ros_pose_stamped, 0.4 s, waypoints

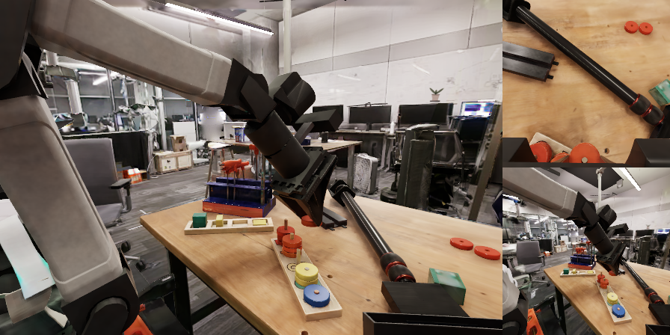R 333 -58 93, 64 -16 -75, -14 -99 9, 32. Camera -11 -314 276, 63 75 -21, 76 -64 -3
pose: {position: {x: 0.3326, y: -0.0582, z: 0.0935}, orientation: {x: 0.934, y: -0.052, z: 0.348, w: 0.067}}
gripper: {position: 0.0324}

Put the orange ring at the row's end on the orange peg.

pose: {position: {x: 0.3038, y: -0.0336, z: 0.0978}, orientation: {x: 0.930, y: 0.026, z: 0.364, w: 0.047}}
gripper: {position: 0.0000}
